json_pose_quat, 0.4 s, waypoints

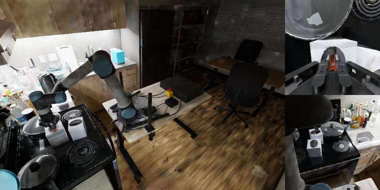R 562 -168 132, 1 0 -100, -99 16 -1, 12. Camera 568 789 885, -58 -58 -56, -71 71 0
{"arm": {"position": [0.562, -0.168, 0.132], "rotation": [0.001, -0.650, 0.760, -0.003], "gripper": 0.012}}

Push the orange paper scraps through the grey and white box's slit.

{"arm": {"position": [0.561, -0.168, 0.133], "rotation": [0.001, -0.649, 0.761, 0.001]}}
